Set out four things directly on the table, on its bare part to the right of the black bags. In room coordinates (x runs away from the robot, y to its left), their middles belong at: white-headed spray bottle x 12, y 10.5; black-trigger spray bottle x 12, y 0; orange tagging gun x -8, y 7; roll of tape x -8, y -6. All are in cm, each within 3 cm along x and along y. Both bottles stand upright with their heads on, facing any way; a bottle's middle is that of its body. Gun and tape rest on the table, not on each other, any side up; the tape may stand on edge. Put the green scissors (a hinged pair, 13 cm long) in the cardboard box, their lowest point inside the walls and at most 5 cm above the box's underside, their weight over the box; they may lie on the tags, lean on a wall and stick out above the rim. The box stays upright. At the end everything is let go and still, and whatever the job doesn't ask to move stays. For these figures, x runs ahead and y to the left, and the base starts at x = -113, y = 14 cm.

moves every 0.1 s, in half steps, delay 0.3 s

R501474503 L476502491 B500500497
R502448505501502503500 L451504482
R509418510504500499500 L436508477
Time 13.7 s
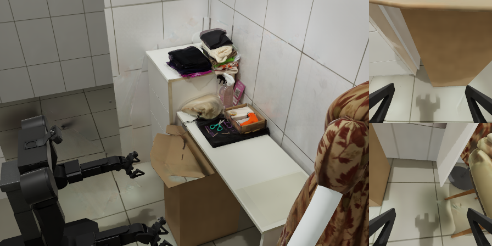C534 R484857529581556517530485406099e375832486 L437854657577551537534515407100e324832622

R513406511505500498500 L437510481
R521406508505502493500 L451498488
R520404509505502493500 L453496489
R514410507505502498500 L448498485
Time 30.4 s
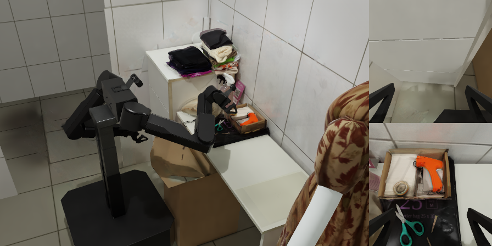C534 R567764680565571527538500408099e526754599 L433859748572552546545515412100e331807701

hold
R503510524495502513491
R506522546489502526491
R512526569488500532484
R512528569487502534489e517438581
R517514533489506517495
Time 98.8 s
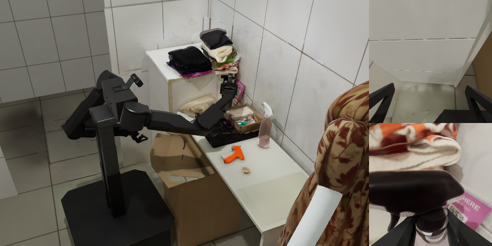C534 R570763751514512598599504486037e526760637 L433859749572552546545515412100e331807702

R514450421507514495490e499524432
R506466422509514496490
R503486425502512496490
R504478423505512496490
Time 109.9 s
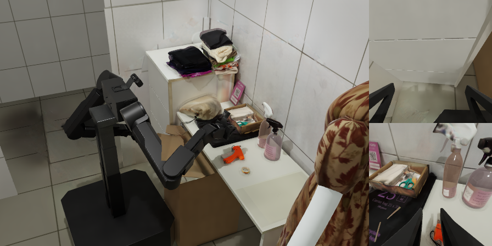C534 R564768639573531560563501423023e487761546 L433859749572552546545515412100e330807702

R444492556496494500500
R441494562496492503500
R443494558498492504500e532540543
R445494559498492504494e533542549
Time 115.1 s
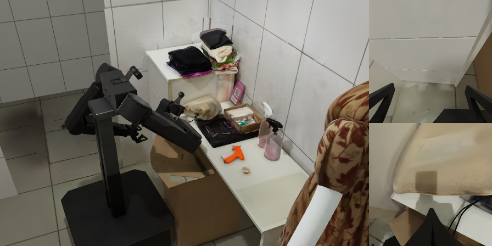C534 R499794716552564557573501432000e513779634 L432860749572552547546515412100e334799702

R507502499
R507500499
R506498501
R504498500
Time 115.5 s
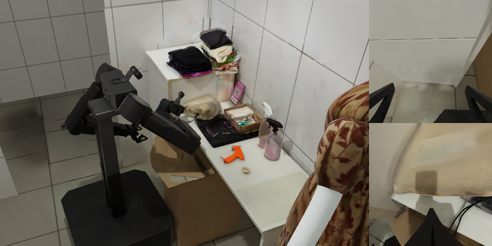C534 R499794716551564556573502432000e513781634 L432859749572552547546515412100e334799702

R504496500
R503496499
R503496499
hold
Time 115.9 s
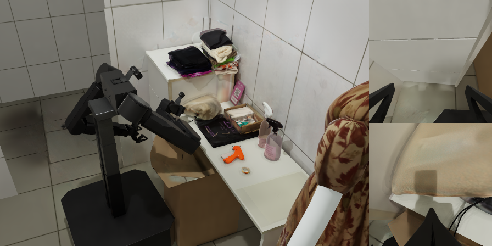C534 R499794716552565556573501431000e513780634 L432859749572552547546515412100e334799702

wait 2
R513488509
R528478516
R536474518
R531476514
R522490509
R524492510
R526490511
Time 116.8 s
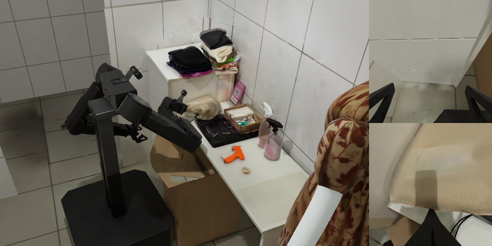C534 R503792718552565556573501431000e514779634 L432859749572552547546515412100e334799702

R524492510
R517492506
R512492504
R506492501
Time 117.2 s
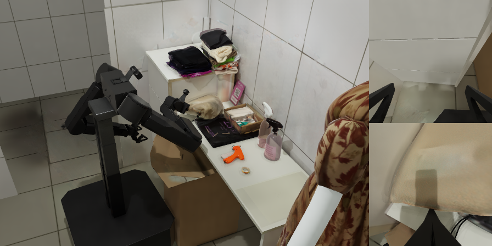C534 R506792720552565556573501432000e514779634 L432859749572552547546515412100e334799702

R506492501
R487488486
R466484469
R452470462
R455494456501494498500
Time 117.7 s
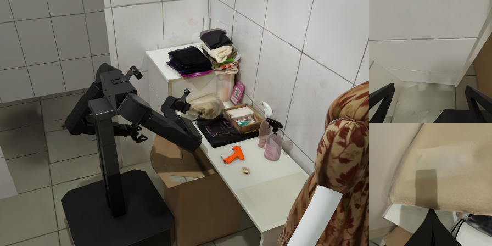C534 R507792720552565555572501430000e514778634 L432859749572552547546515412100e334799702

R481488476500494491500e514462498
R487500486495496497500 Le516494504
R490490493 Le514488503
R498456504498494495500e519428521 L498492499e504482500
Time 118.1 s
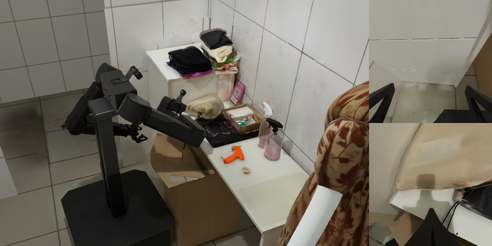C534 R501789714553563556572501430000e518770637 L433859749572551547546515412100e334799702

R482476486e500476496 L498496499e520490506
R480484487e497486494 L498492499
R479496489496496503500e492492494 L497490496e518486505
R487492491 L497488496e516484504
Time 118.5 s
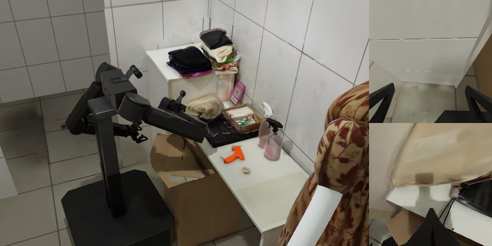C534 R501789712554564555571500430000e520763638 L433860749572551547546515413100e335798702

R491488491 L497492496e516484504
R492484494 L499494497e513484505
R494484495 L497494496e512482504
R494478495 L498496495
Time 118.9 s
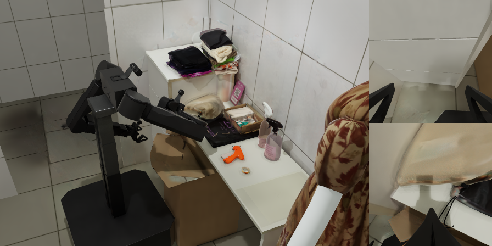C534 R499787711553563556572500431000e520761638 L433860750572551547546515413100e336796703

R482498477501498503500e491502482 L500496496e521494507
R484500478e491502482 L498498495
R483510480495500504500 L500490496e521488507
R487504491495502504500 L500490496e521484507
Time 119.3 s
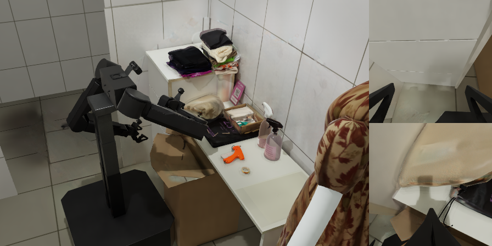C534 R499784711554563557573500431000e520760638 L433860750572551547546515413100e337794703

R488492492495500504500e487492491 L497494496e521478507
R493472496e493478492 L498486495e516472504
R493470496e494474495 L498482495e512470502
R494470495e494474495 L498482495e510468503
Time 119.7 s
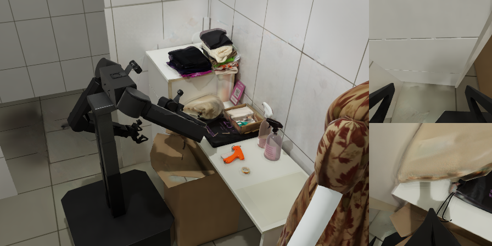C534 R498786709553563556573500431000e519761636 L433861750572551547546515413100e338794703

R494472495e492484489 L498482495e504470500
R492480494e492490489 L499484497e504476502
R495486493e495492493 L500484500e502480501
R495492493 L500488500
